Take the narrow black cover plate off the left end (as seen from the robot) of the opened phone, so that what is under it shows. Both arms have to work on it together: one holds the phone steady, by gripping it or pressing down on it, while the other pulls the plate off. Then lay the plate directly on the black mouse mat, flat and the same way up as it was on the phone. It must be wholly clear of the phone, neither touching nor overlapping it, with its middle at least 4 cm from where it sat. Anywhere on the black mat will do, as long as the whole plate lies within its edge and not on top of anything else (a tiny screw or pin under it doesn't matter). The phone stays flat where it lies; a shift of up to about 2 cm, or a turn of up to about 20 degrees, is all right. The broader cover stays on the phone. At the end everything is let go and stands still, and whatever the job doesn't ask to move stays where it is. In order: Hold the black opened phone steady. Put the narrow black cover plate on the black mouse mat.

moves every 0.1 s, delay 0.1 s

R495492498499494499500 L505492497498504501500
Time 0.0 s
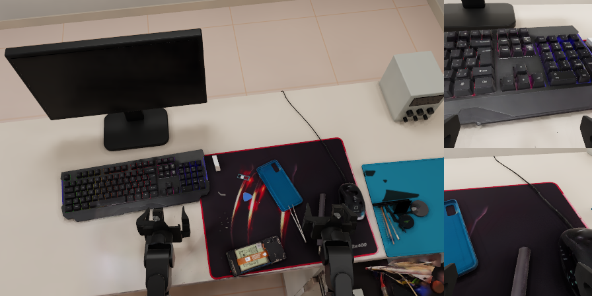C562 R569781353500535594600500500099e579780233 L453784352499537593600497502099e443780231

R491483496498489497500 L511484495497508502500
R488475493498482494500 L516473492497513505500
R482472491498477493500 L523472489496517506500
R480472492498474491500 L527473488496519506500
R477473492498471492500 L528474487495520507500
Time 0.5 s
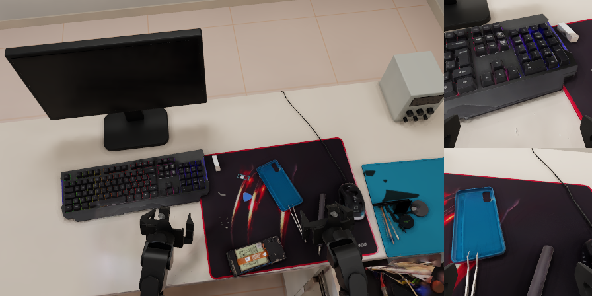C562 R562776349476544587596495529099e591776235 L460779346514549586599503483099e436779233

R478479491498471491500 L529476488495521507500
R479485491497472491500 L529479489495521507500
R478492490496471491500 L528486488494521507500
R480498492496472490500 L528490488494520507500
R482505492494472490500 L528495488494520507500
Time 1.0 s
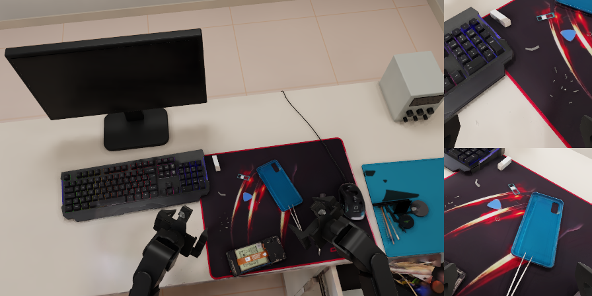C562 R548768342441554560565488575099e610766249 L474772338536564568585508448099e425775242

R480508491494472491500 L530498487494521506500
R482512493495473491500 L527504487493521507500
R482516491494473491500 L526509487492521507500e482486533
R482521492493473490500 L526515488492520508500e482484535
R482523493494473490500 L524521488492520509500
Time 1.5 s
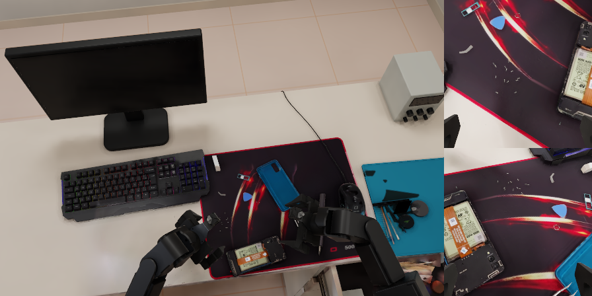C562 R536772335428567518515490598099e616756270 L489773329549576542559507419099e418770255

R483525494494475491500 L524523488491518507500
R480525493494477493500 L522525489491516506500e493486532
R483525495495483495500 L518524493493513504500e491484530
R488523498496488496500 L508524496496510506500
R496514501497495497500 L502516499497504503500
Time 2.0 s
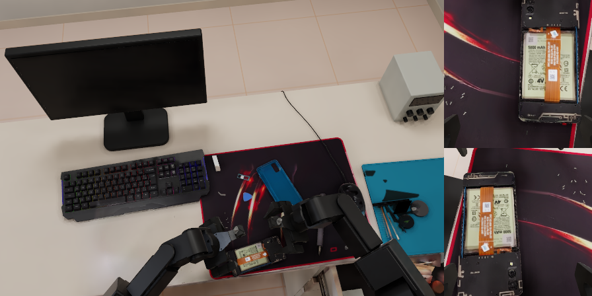C562 R528784330437576484473498596099e610750288 L499783322548586518532502405099e415765269

R498504503e499494508 L503507500e497495507
R501499503 L501501502e497495506
R502499503 L499501502
R503499503 L499501502
R503499503 L499501502
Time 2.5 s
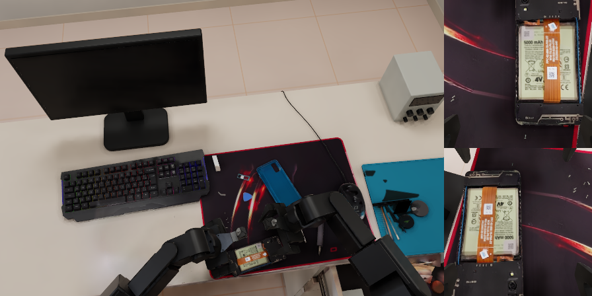C562 R526786329438575480470500595099e607749291 L500786321547587515530501405099e415764271

R503499502 L499501502
R502500501
hold
hold
hold
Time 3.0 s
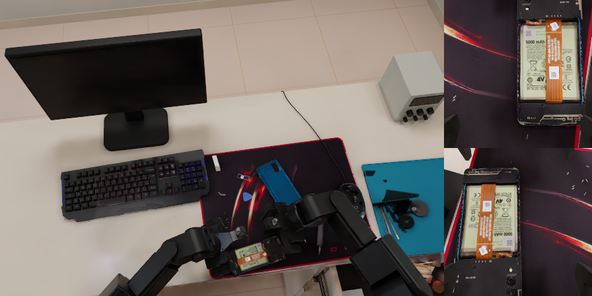C562 R526786330438576480470500595099e608749291 L500786322547587515530500405099e414763271

R495502489500499500488 L505502492500500500489
R492504480500499500488 L509503484500500500489
R492504476500498500494 L510503482500500500494
R494509476 L512505481e496498498
R495510482 L511506486e495496502
R496508487e503501495 L504505489
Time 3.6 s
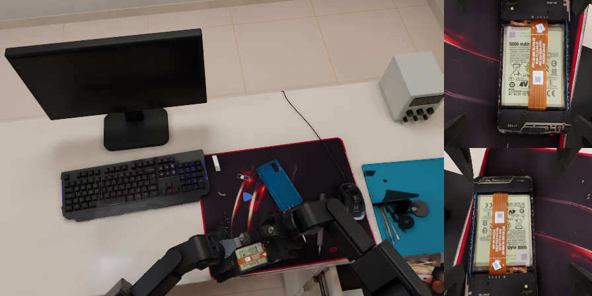C562 R524788324439577481470500595087e608751288 L503789317547587514532499405087e414764270

R496508490e502500498 L501503496
R500509491500497499500 L503504497
R499506495 L503505496e496497502
R498507495 L502508494e495496502
R497508496 L499508495
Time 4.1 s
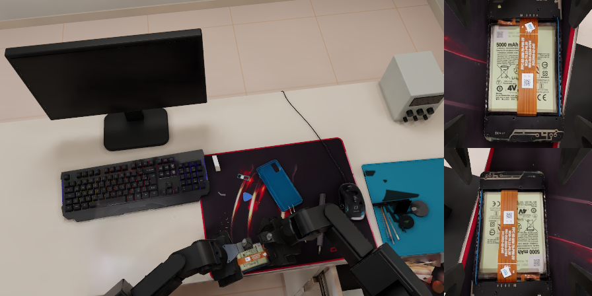C562 R524791322440577480469500595087e609751287 L504791315548587515531499405087e413763270

R498509496 L499504501
R497508496e501500499 L500505500
R496507497e501498501 L500506500
R499506496 L500504499
L500503499e498498501
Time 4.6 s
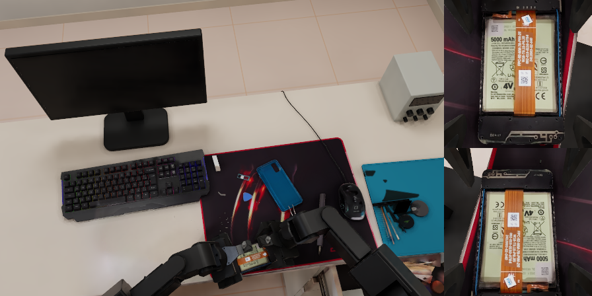C562 R522794320439576479468500595087e608752287 L504793315548587515531500405087e412762270

L500502498
hold
hold
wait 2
R500501500500500500495 L501499501500499500495
R500500500500500500495 L501499501500500500495
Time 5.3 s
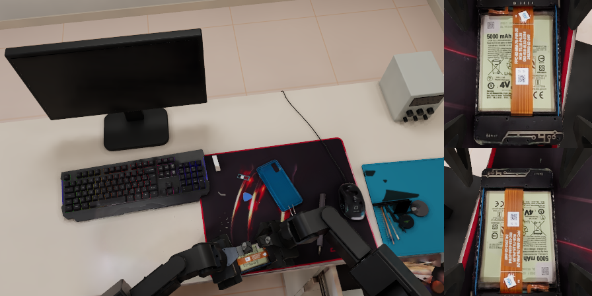C562 R523794320439577479468501595087e608752287 L504794314547587515530500405087e412762271

R500500500500500500493 L501499500501500499493
R500500500500500501493 L501499500501500499493
R500500500500500501493 L500500499500500500493
R500501500500500500493 L500501499499500500493
R500500499500500500493 L501501499499500500493
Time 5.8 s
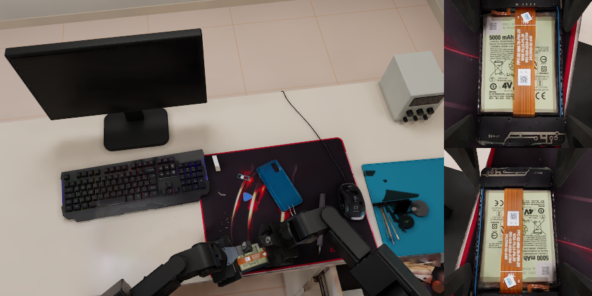C562 R523795321439577479468500595075e608752287 L504794315547587516531500405074e412762271

R499500499500500500493 L501500499500500500493
R499500499500500500495 L500500500500500500493
R499500499500500501506 L500500500500500500495
L500500500500500500506
L500499499
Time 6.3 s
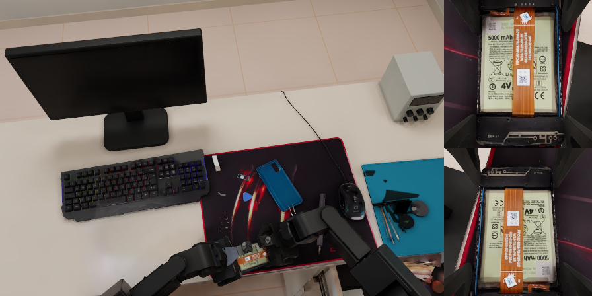C562 R523795321439577479468500595074e608752287 L504794314547587516531500405071e412762271

L500497500
L501494500
L500493500
Re504493504 L500494500
Re504493505 L500495501
R502501500 L501496500e497496505
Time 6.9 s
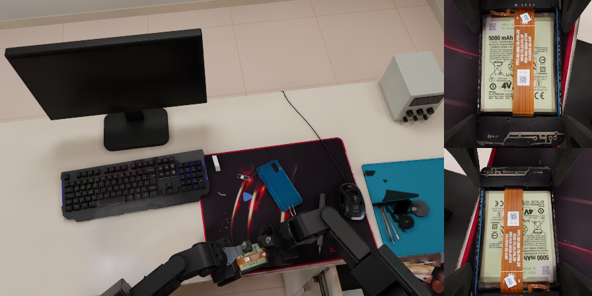C562 R522794320438575479469500595074e609752287 L504793314546587515531500405071e412762271

L501496500e497496505
L500497501
hold
hold
hold
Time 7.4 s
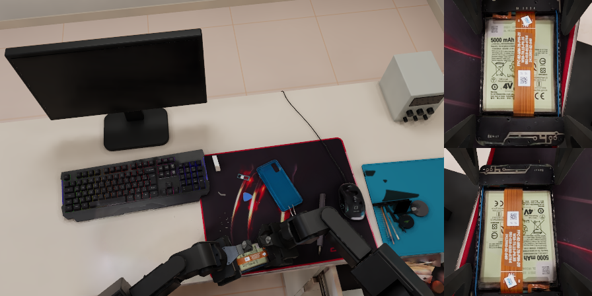C562 R522795321438576479469500595074e609751287 L504792315547587515531500405071e411761272

hold
hold
hold
L499495502500501500500
L497490504500502500500
L490488515501504500500
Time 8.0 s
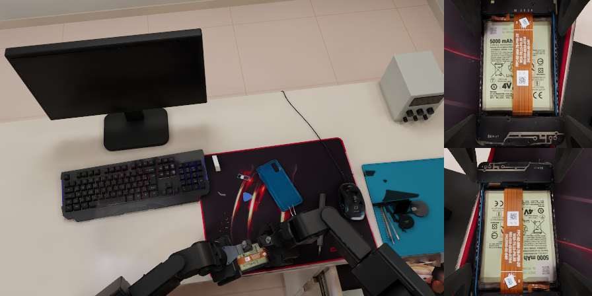C562 R522795321438576479469500595074e609751287 L504791315548587514530499405071e411760273

L483490523501505500500
L475497532501504502500
L474504533500502502500e486477517
L479506527500500502500e490483512
L482510519500502503500
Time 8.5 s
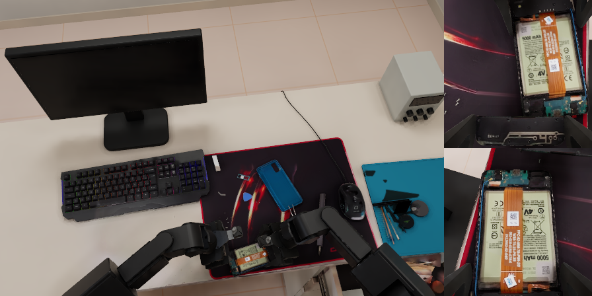C562 R522795321438576479469500595074e609751287 L497786324550586511519501402071e406752281

L489513512499503501500
L488512513498502502500
L490509510
L494509508
L496511503
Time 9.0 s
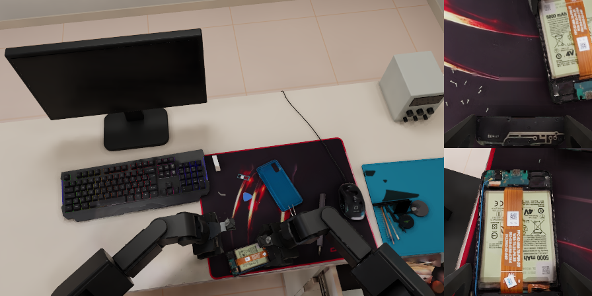C562 R522795321438576479469500595074e609751287 L493789329550586508514501401071e404748284

L496512503
L496512503499500501500
L497513501
L498513501
L499511500
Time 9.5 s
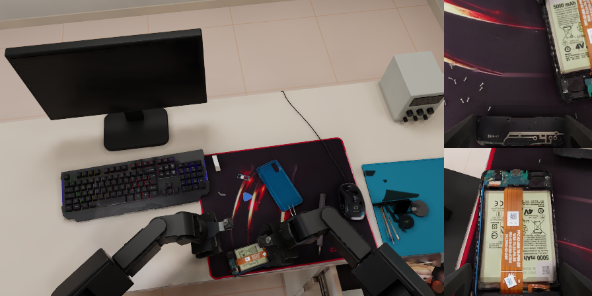C562 R522795321438576479469500595074e609750287 L492792331550586507513501401071e404748284

L499508500
L500507499
L500506499
L500506499
L500506499
L501504498
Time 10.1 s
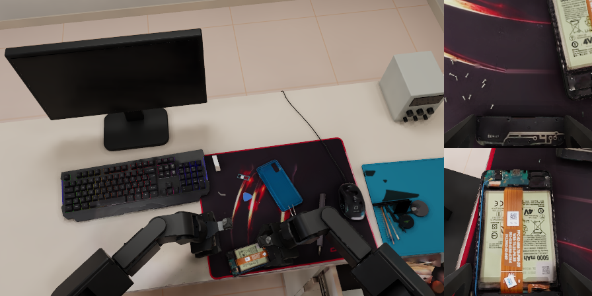C562 R522795321438576479469500595074e609750287 L491793331549587508514501401071e404748284

L502503497
L502502498
hold
hold
R500500500500500500514 L500500500500500500514
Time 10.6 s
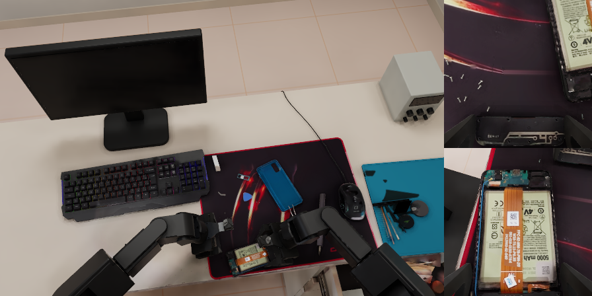C562 R522795321438576479469500595074e609750287 L492794331549587507514500401071e405748284

R500499500500500500513 L500500500500500500512
R500497501500500500508 L500498500500500500508
R500495502 L500497500
R503484503 L500487500
R505474504e513479510 L499478500
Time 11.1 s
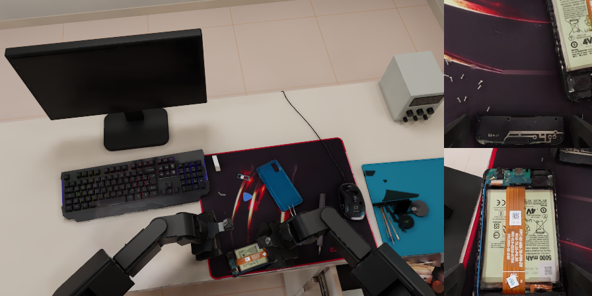C562 R523794320439576479468501595086e610749288 L491794331549587506514499401082e404748284

R512469507e517473511 L497466501
R516469507 L494458504503500499500
R510482505 L493468507504500499500
R503494502 L496483506504500499500
R498499499 L497492504
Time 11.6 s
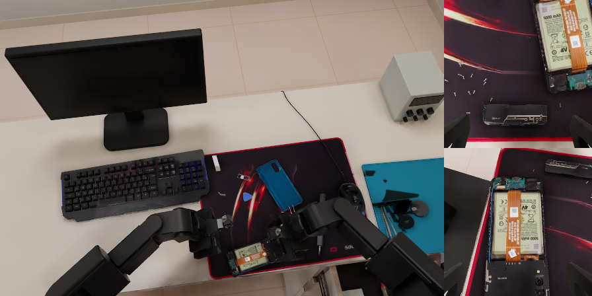C562 R528783322439577480469500595086e616740291 L491785329549587505514498401082e402745285

R498499500 L497493503
R498499500 L497493503
R498498500 L497493503
R498499500 L498494503
L499496503
L500497502
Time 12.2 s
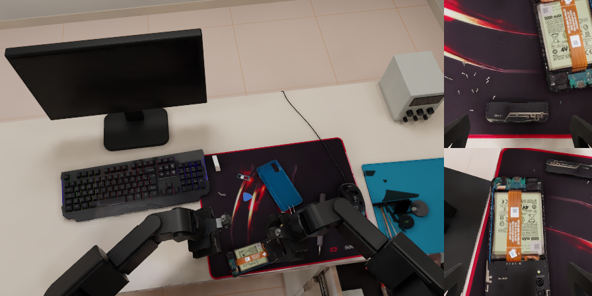C562 R528783322439577480468500595086e616740291 L490783330549587506514499401082e402745285

L499498501
hold
hold
hold
hold
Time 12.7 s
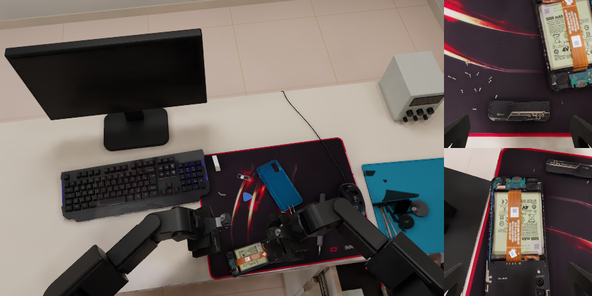C562 R528783322439577480469500595086e616740291 L490783330549587507514500401082e401744285

hold
hold
hold
hold
hold
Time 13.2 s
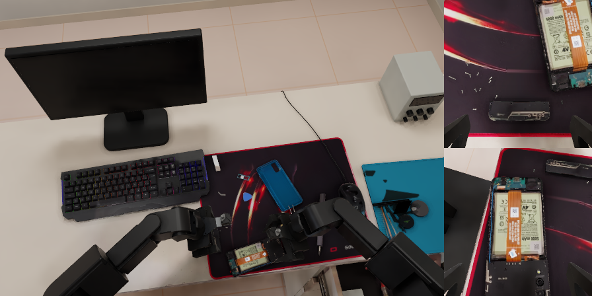C562 R528783322439577480469500595086e616740291 L490783330549587507514500401082e401744285

hold
hold
hold
hold
hold
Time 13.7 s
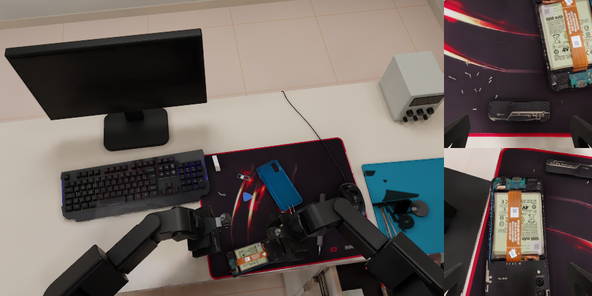C562 R528783322439577480469500595086e616740291 L490783330549587507514500401082e401744285

done
